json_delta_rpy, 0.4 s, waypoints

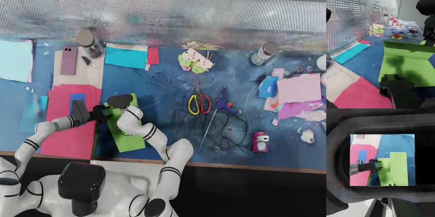R 255 -24 134, -7 20 -98, 31 -93 -22, 9. L 317 82 16, 37 -61 -71, -86 -52 0, 36. Camera 221 -205 1383, 11 1 -99, 13 -99 0

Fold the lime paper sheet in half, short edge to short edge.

{"right": {"position": {"x": -15.2, "y": 40.0, "z": -24.8}, "rotation": {"roll": 2.4, "pitch": 0.7, "yaw": 0.3}, "grip": 0.00}, "left": {"position": {"x": -1.9, "y": 0.9, "z": -1.2}, "rotation": {"roll": 0.4, "pitch": 0.3, "yaw": -0.1}}}
